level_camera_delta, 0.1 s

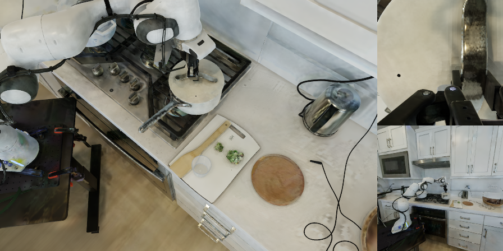R 28 779 588, 14 99 -1, 7 0 100, 23. Camera 955, 0 90 45, 100 0 0

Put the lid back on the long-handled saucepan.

R500502499500500500539
